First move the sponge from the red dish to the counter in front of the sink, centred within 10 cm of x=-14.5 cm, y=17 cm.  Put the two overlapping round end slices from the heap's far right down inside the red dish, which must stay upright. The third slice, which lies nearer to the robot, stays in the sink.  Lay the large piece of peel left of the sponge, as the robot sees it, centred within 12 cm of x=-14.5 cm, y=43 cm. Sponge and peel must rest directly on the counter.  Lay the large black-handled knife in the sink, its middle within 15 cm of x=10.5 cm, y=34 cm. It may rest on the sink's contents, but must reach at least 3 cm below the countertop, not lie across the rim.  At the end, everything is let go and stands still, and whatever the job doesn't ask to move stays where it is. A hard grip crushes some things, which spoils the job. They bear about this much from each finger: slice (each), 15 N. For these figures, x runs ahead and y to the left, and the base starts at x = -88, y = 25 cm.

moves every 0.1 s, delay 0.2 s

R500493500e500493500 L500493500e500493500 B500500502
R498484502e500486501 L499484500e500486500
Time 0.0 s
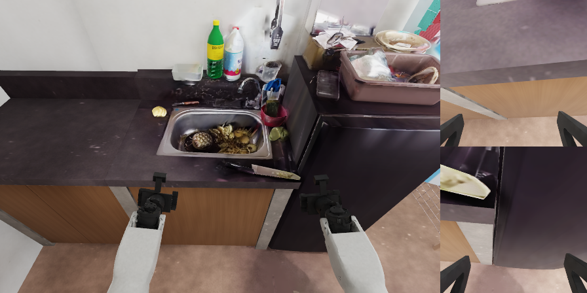C546 R591684364510560579598483501089e581653212 L444685366491562578598518497089e450653215 E500547

R498478502e500480501 L499478500e500480500
R499476502e500478501 L500477500e500478500
R499476501e500478501 L500477500e499478500
R499476501e500478501 L500476500e499478500
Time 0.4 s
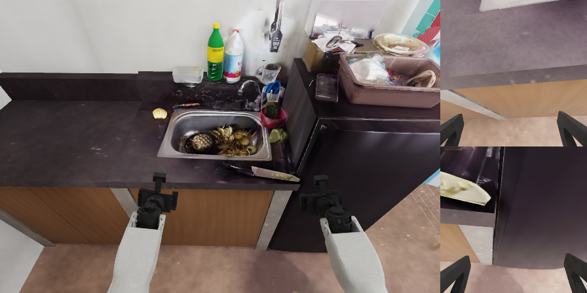C546 R591680361510560579598483501089e581650210 L444681364491562578598518497090e449650213 E500547

R500477501e500478501 L499476500e500478500
R500476501e500478501 L499477500e500478500
R499477501e500478501 L500477500e500478500
R499477501e500478501 L500477501e500478500
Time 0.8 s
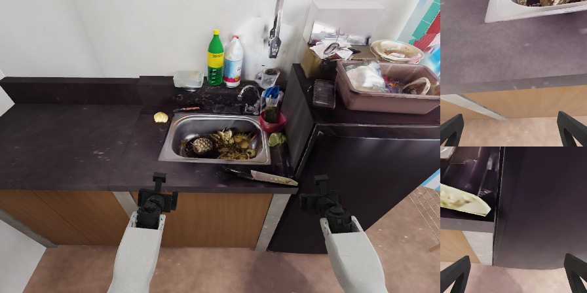C547 R592681361510560579598483500089e582651209 L444682364491562578598518497090e450651213 E500547

R500476501e500478501 L500477501e500478500
R500477501e500477501 L500476500e500477500
R500477501e501478501 L500477500e500478499
R499484501e500486501 L500484500e500486500
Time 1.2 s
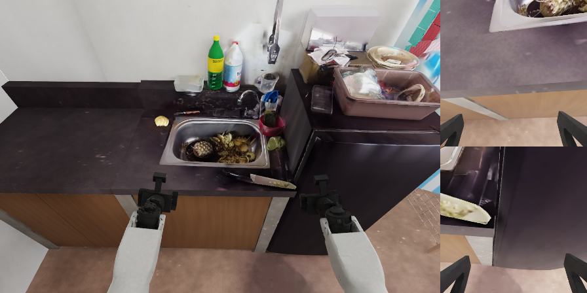C546 R593682362510560579598483501089e583653210 L445683364491562578598518497089e451653213 E500547

R500491501e500493500 L499491500e500493500
R500496501e500497501 L499497500e499497500
R500498501e500499500 Le500499500
Re500499500 L500498500e500499500
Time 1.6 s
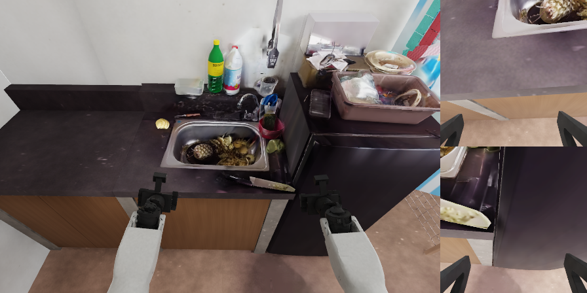C546 R587683366509560579598483501089e577653213 L439684367490562578598518498089e446653216 E500547

L500497500
L499498500
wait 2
R498495489502503501500
R496492479503505503500
R490488457506510505500
R486487441507514507500
R484485431508517509500e447488429
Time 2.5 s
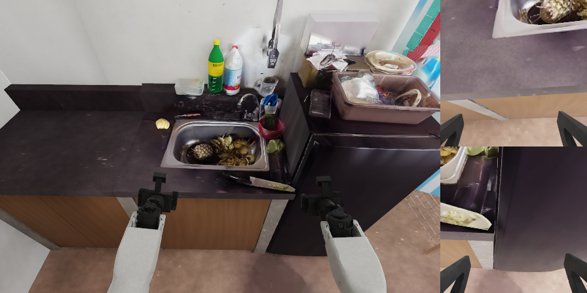C546 R586679360513556582599485494089e571653205 L439684367490562578598518498089e446653216 E500547

R483484427509517510500e450482427
R488485439507514508500e466481439
R491488450505512506500e479483450
R494494471502506503500e491489472
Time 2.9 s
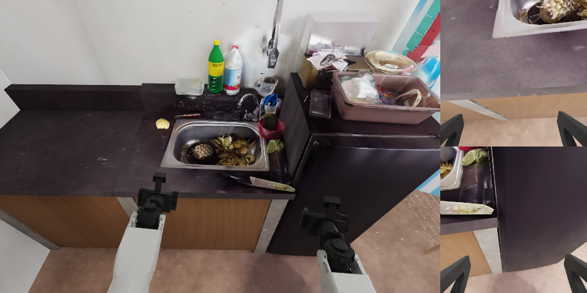C546 R582673338524549584597496474089e558650187 L439684367490562578598518498089e446653216 E500547

R498500490
R501497501
R501498501
R501498501
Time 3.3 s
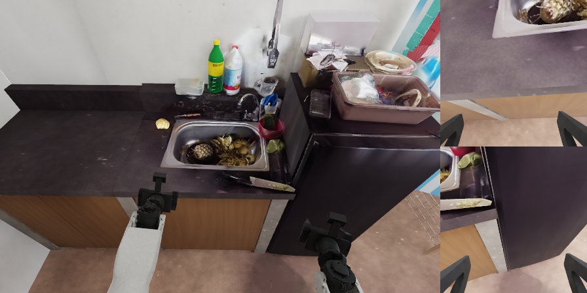C546 R580672331527548584595500470089e554646177 L439684367490562578598518498089e446653217 E500547

R501498501
R501498500
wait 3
B504503500
B508506500
B512509500
B515511500
B516512500
B516512500
B516512500
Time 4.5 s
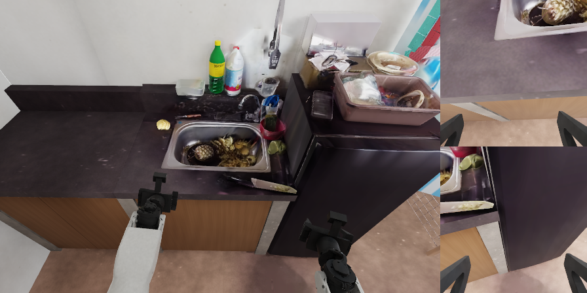C546 R584670328527548584595500469089e559645175 L444682365491562578598518498089e450651214 E500547

B516512500
B516512500
B516512500
B516512500
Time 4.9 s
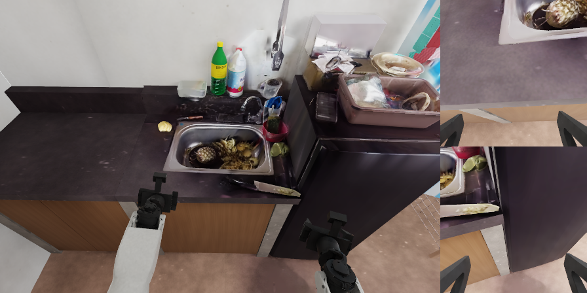C546 R583671329528548583595500469089e556645175 L443683367491562578598518497089e448652216 E500547

B516512500
B516512500
B516512500
B516512500
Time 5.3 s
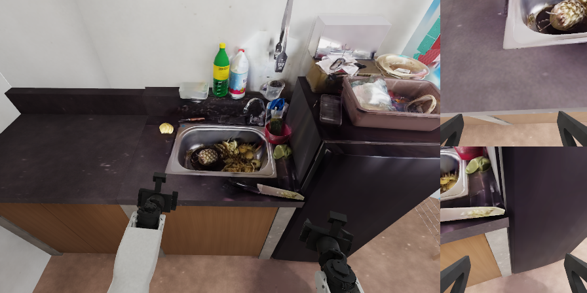C547 R583675326528548583595500468089e555649172 L443687365492562578598518496089e447656214 E500547

B516512500
B516512500
B516512500
B517512500
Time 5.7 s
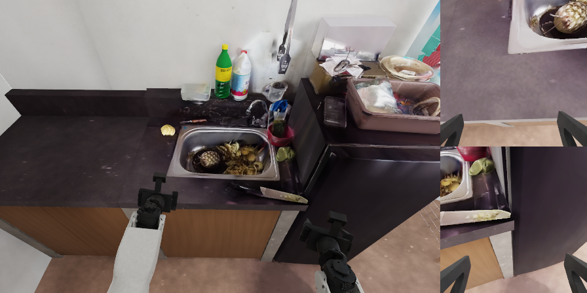C547 R583675323528548583595500468089e556650169 L443688361491562578598518497089e448656210 E500547

B517512500
B517512500
B516512500
B516512500
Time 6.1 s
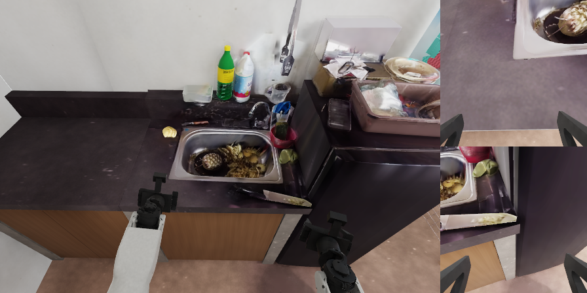C545 R583675332527548584595500469089e557650178 L442687369490562578598518498089e449656217 E500547

B516512500
B516512500
B516512500
B516512500
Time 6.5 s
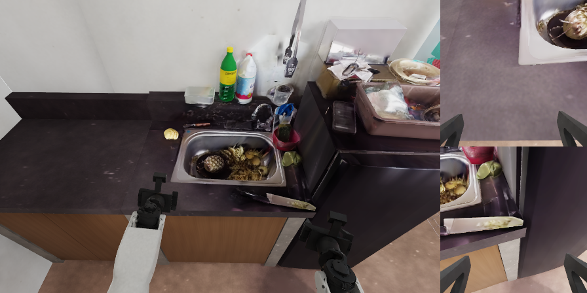C546 R584672331526548584595500470089e560646177 L444684366490562578598518499089e452653215 E500547

B516512500
B516512500
B516512500
B516512500
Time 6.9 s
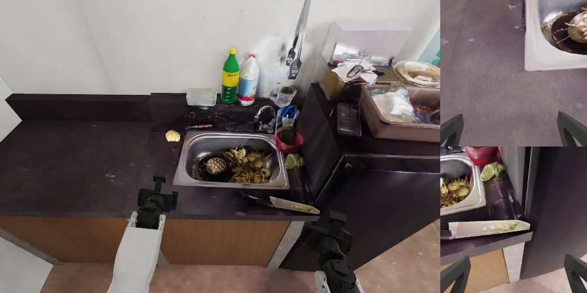C546 R580674327528548583595500468089e553649174 L440686366492562578598518496089e445655215 E500547

B516512500
B516512500
B516512500
B517513500
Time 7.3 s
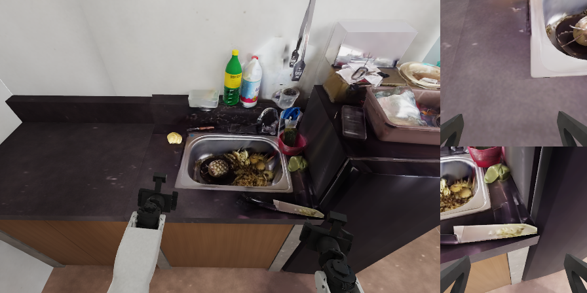C546 R583672329527548583595500469089e557647175 L443685366491562578598518497089e448653215 E500547

B517513500
B517513500
B516512500
B516512500
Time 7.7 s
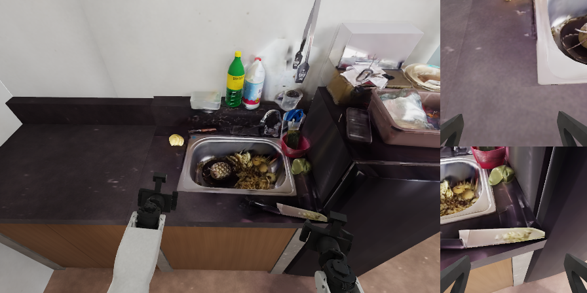C547 R581673328527548583595500469089e555647175 L441685366491562578598518497089e446654215 E500547

B516512500
B516512500
B516512500
B516512500
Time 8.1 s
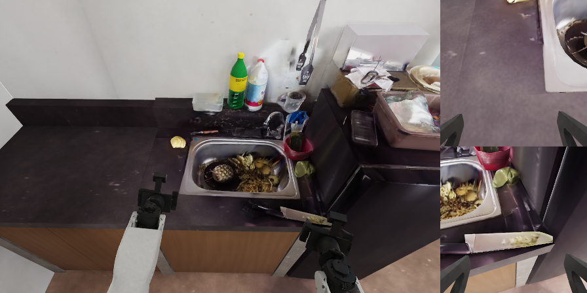C546 R580670328527548583595500469089e554645174 L440682365491562578598518497089e446651214 E500547

B516512500
B516512500
B516512500
B516512500
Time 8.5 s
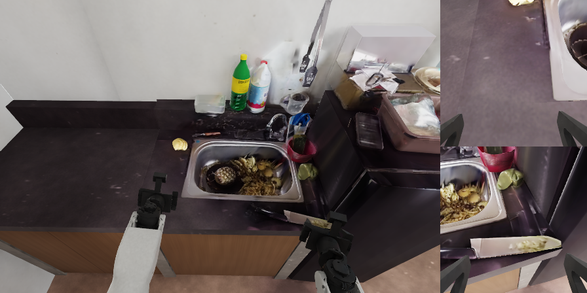C547 R588678328528548583595500469089e561653175 L448690366491562578598518497089e453659215 E500547

B517512500
B517512500
B517512500
B516512500
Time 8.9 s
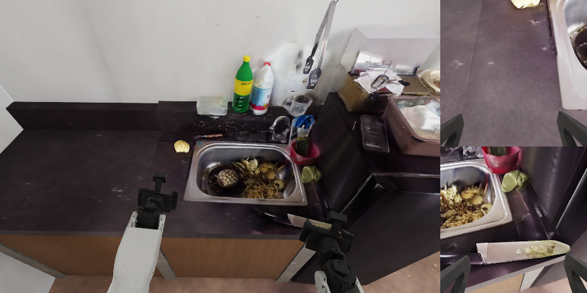C546 R579673329527548583595500469089e553647175 L439685366491562578598518497089e445654215 E500547

B516512500
B516512500
B516512500
B516512500
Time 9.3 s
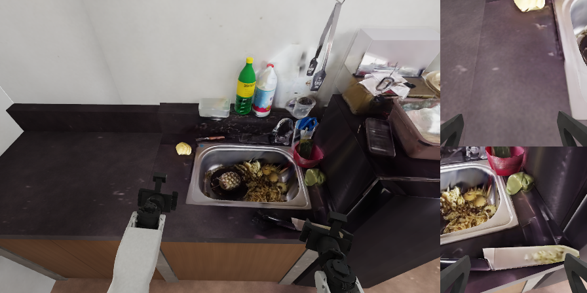C546 R583671329527548583595500469089e556646175 L442684367491562578598518497089e448652215 E500547

B516512500
B516512500
B516512500
B516512500
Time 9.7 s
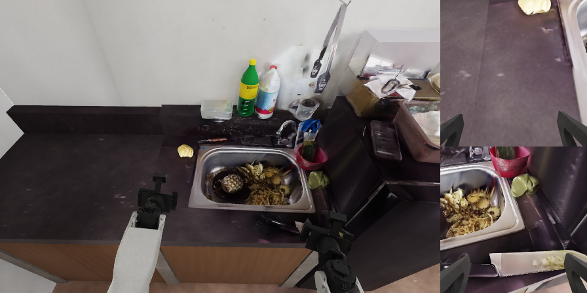C546 R585672329527548584595500470089e560647175 L445685366490562578598518498089e452653215 E500547

B516512500
B516513500
B516513500
B516513500
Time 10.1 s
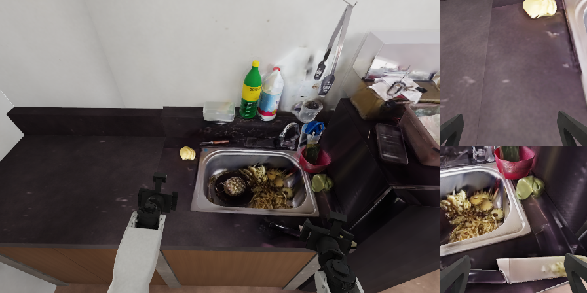C548 R582679324528548583595500468089e555653171 L442691363491562578598518497089e447660212 E500547

B517512500
B517512500
B517512500
B516512500
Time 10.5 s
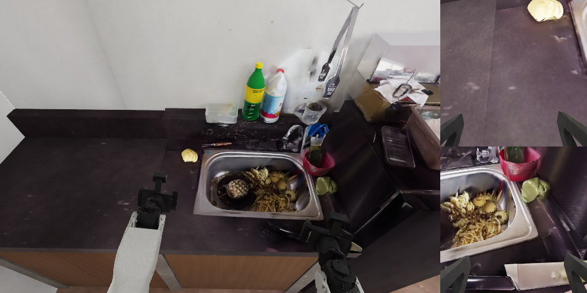C547 R583674326528548583595500469089e556648173 L443686365491562578598518497089e448655213 E500547

B516512500
B516512500
B516512500
B516512500
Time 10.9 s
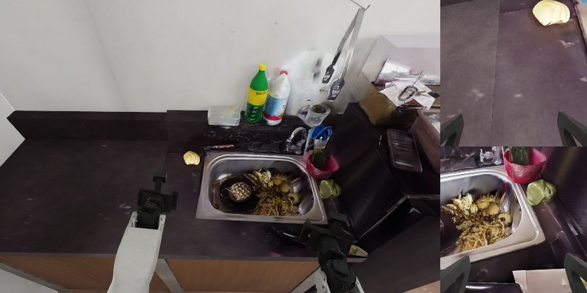C546 R583673330527548583595500469089e557648176 L442685367491562578598518498089e449654216 E500547

B516512500
B516512500
B516512500
B516512500
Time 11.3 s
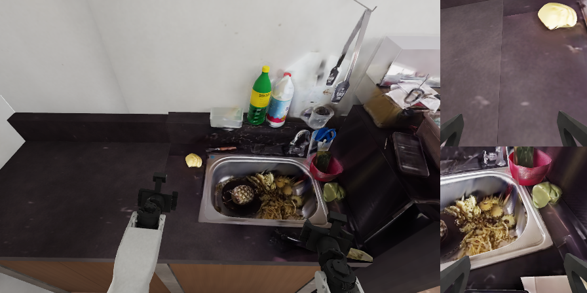C547 R581671329527548584595500469089e555646176 L440684366491562578598518498089e446652215 E500547

B517512500
B517512500
B517512500
B516512500
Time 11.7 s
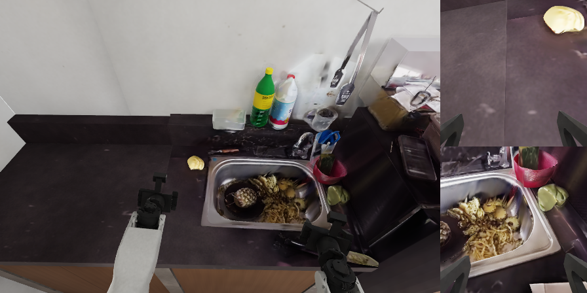C546 R583673331527548584595500470089e559647177 L443685367490562578598518498089e450654216 E500547

B516512500
B516512500
B516512500
B516512500
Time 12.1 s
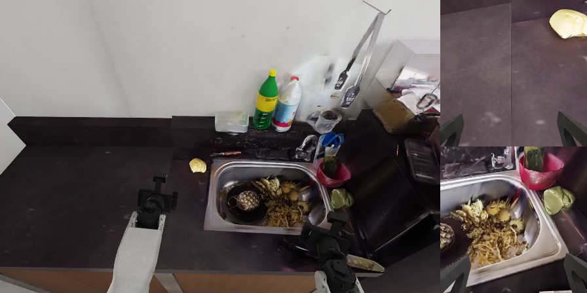C546 R581673328527548584595500470089e556648174 L440686365490562578598518498089e447655213 E500547

B516512500
B516512500
B516512500
B516512500
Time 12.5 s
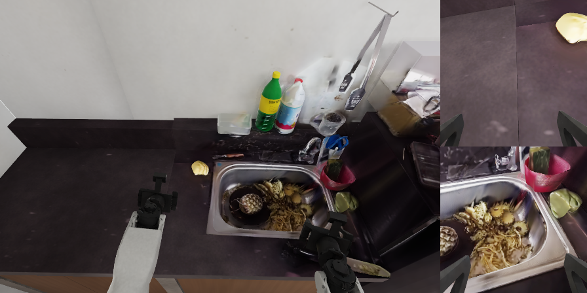C547 R580671327527548583595500469089e554646173 L439684364491562578598518497089e445653213 E500547

B516512500
B516512500
B516512500
B516513500
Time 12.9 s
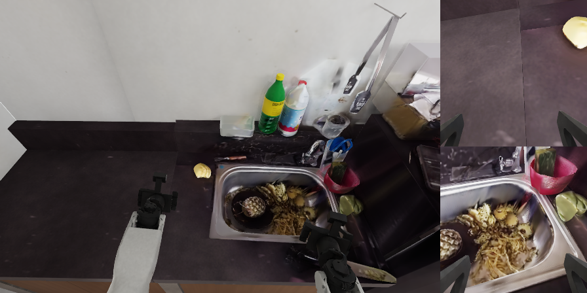C547 R581675327527548584595500469089e556650174 L441687364491562578598518498089e447656213 E500547

B516513500
B517513500
B517512500
B517512500
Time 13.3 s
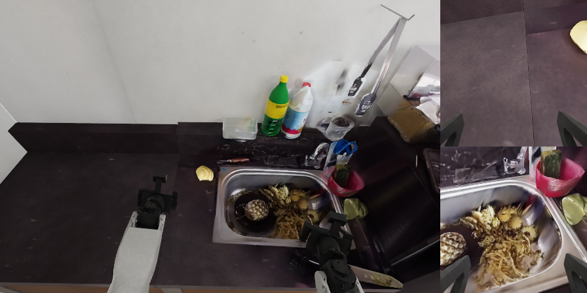C546 R583672329527548583595500469089e557646175 L442684366491562578598518497089e449653215 E500547

B516512500
B516512500
B516512500
B516512500
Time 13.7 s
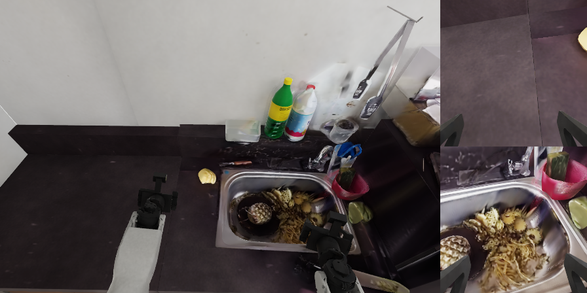C546 R584672330528548583595500468089e556647177 L444685369492562578598518496089e448654218 E500547

B512509500
B508506500
B505503500
hold
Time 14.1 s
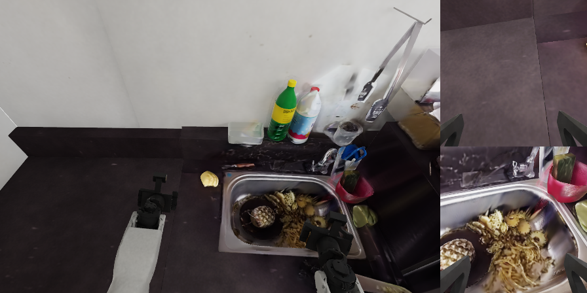C547 R584673326527548584595500470089e560647172 L444685362490562578598518498089e451654211 E500547

hold
E380554
E380554
E417519
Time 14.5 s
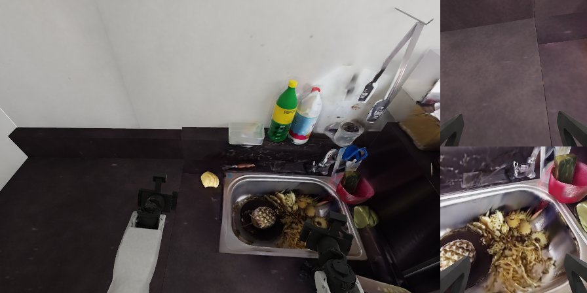C547 R585673325527548584595500470089e560647171 L444685362490562578598518498089e451654210 E494549

E476499
hold
hold
R505500508501499500492 L510499500499504499463
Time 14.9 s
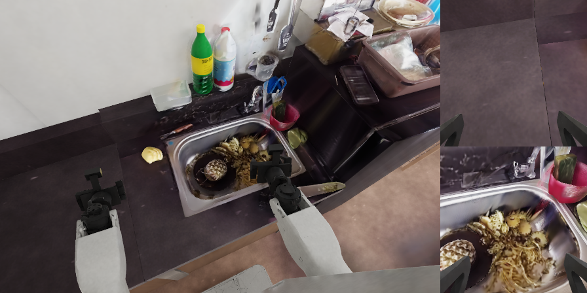C557 R542674348492548587600500510089e580648197 L399686326460562568591518537089e464655190 E476558

R510501516501498501492 L520498500499507499463
R519501531502496501500 L536497500498514498478
R525501543503494500500e536508542 L550500497496519497500
R531501553503493500500e541507551 L558500495496523497500
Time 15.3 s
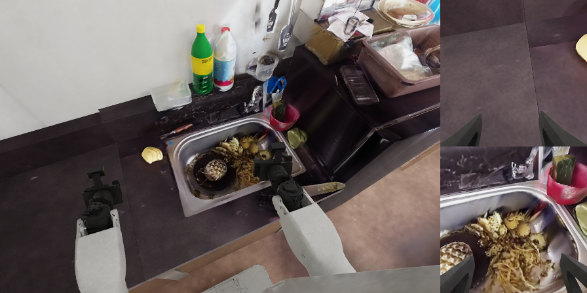C557 R546675353489547587599501511081e584650203 L406684328469562572595516527049e461654187 E476558

R535501559503491500500e540505556 L559498495496524497500
R541501563504492500500 L561497496496525497500
R536500561504492501500 L561497497496525497500
R534502558503492501500 L561496498496525498500
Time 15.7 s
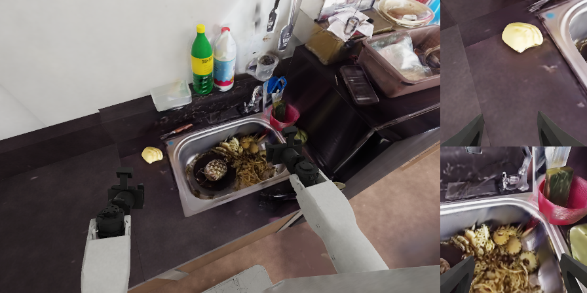C557 R561677374481544588598502521081e596652220 L434685326499568574599511491051e452652180 E476558

R534502557503492500500 L559494500497524498500
R532500554503493500500 L557492502498524498500
R532499551503494500500 L558494502498524499500
R522498537503495501500 L559496501498523500500
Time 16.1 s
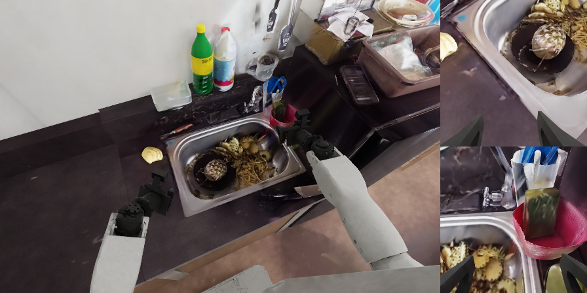C557 R574680395471541586595502531081e606651240 L462686324528571564590504456051e442649181 E476558

R516498526502496501500 L558495502499523499500
R506497513 L559497503499523499500
R502499504 L559498503499522500500
R498499499 L559497505500522501500
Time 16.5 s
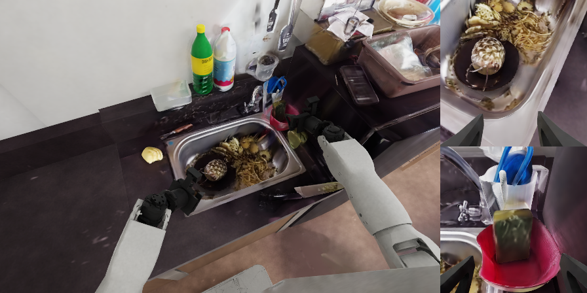C557 R582679407467537587593501536081e611648251 L493686321552572545566499425051e437648193 E476558

R497499499 L563496505501522500500
R497499499 L564497505501522499500
R497499499 L563498505501521500500
R498499499 L558498505501519500500
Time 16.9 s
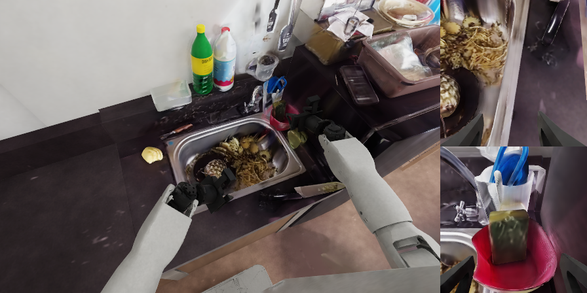C557 R582679407466537586593501536081e611648252 L519687320564572525539498408051e439647208 E476558

L555496506502518500500
L540497505501513500500
L526497506501509500500
L512498504501504500500
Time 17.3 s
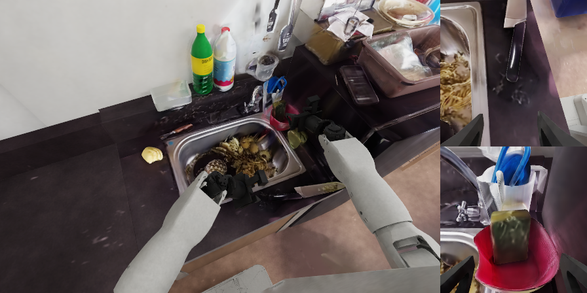C557 R582679407466537586593502536081e611648252 L538687319568572511518499402051e444647219 E476558

L501501503
L498500501
hold
hold
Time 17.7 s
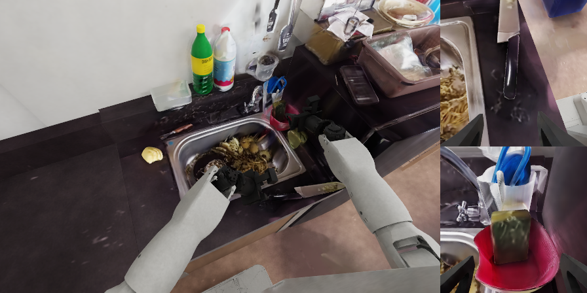C557 R582679407466537586593502536081e611648253 L541686320569572510514499401051e446647223 E476558

hold
R496503507
R493506514
R488510525
R485508534
R483509537500500499500
R483509537
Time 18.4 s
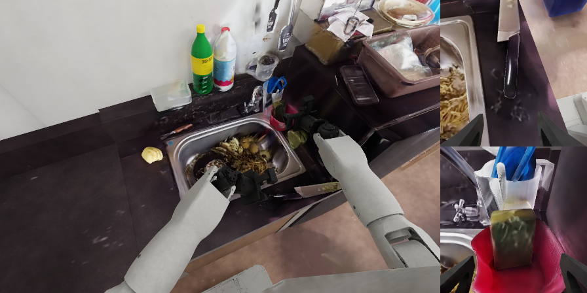C557 R578685414465538586593502537081e607647260 L541686320569572510514499401051e446647223 E476558

R487507531
R491504526
R494502518
R496502512
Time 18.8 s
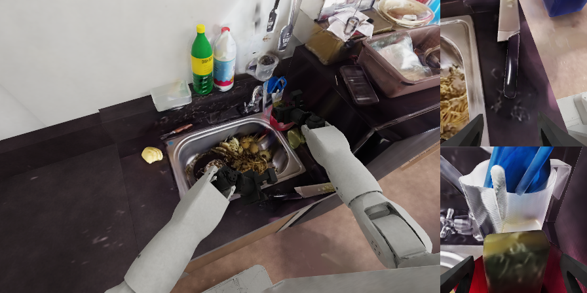C557 R572689426465538586593502537081e600646272 L541686320569572510514499401051e446647223 E476558

R498500506
R499500502
hold
hold
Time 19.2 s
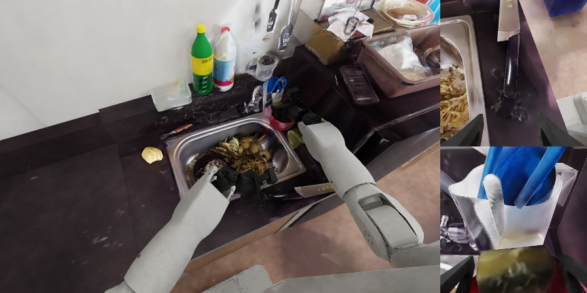C557 R571690429465539586593502537081e598645276 L541686320569572510514499401051e446647223 E476558

hold
R500500500500500500495
R500500500500500500495
R501500500500500500492
R501499500500500500492
R501499500500500500492
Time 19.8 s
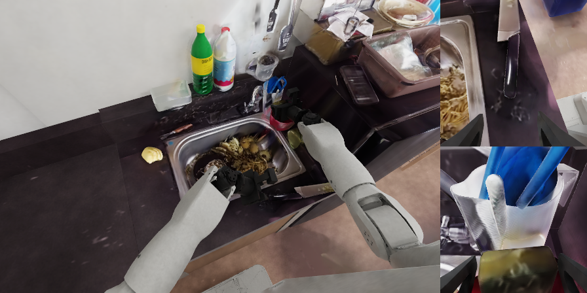C557 R571690429465538586593502537074e598645277 L541686320569572510514499401051e446647223 E476558

R501499500500500500492
R501499500500500500492
R501499500500500500492
R502489498500500500492
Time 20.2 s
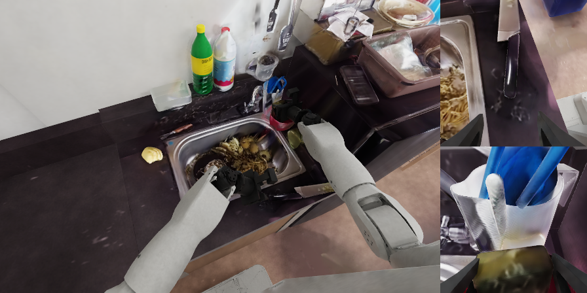C557 R571690429465538586593502537061e598645276 L541686320569572510514499401051e446647223 E476558

R502479496500500500492
R503460493501500500492 L508503501499501503500
R506447490501500500495 L516507502499502507500
R510441486501501499495 L534511505499503513500
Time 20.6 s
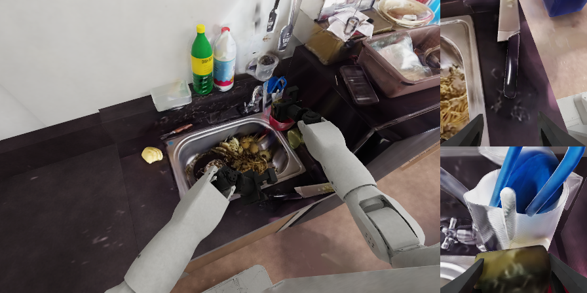C557 R569684427464539585592503538056e600645274 L541687321568573509514500401051e448646225 E476558

R511443483501501499506 L549512507498504516500
R507459482 L559512510498505518500
R504474484 L560513513498505520500
R503489491 L549521511499504520500e557484543
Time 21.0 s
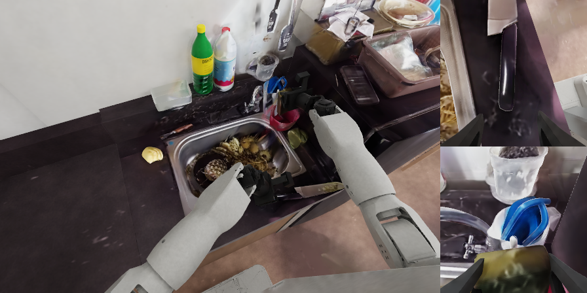C557 R572661421464538585592502538056e606646268 L556696321550587504509499400051e458644236 E476558

R502497496 L541529509499502520500e559484534
R503498500 L530527505499501515500e548489521
R503497501 L522521502499501509500e537492511
R502498500 L514511501499500503500
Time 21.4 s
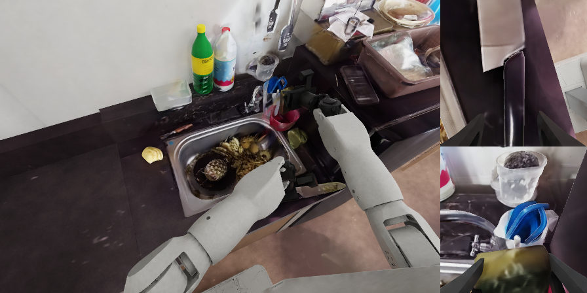C557 R572660419464539585592502538056e608646265 L569707325526597502506501400051e475640248 E476558

R501498500 L506509499
L501506499
L502502498
L503499499
